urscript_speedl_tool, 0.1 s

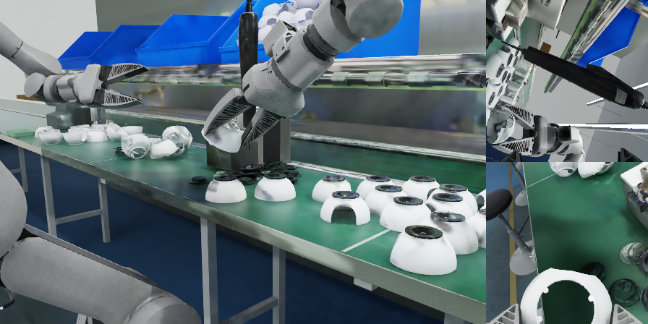R -29 106 773, -57 60 56, 82 35 46, 67. L -241 22 1012, 87 -5 -50, 17 -91 38, 69. Camera 224, 0 20 98, 100 1 0

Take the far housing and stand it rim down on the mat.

speedl(in_tool([-0.100, 0.025, -0.063, 0.00, -0.42, -0.46]), a=5) # right
rq_move(123) # right
speedl(in_tool([0.000, 0.000, 0.000, 0.00, 0.00, 0.00]), a=5) # left
rq_move(107) # left
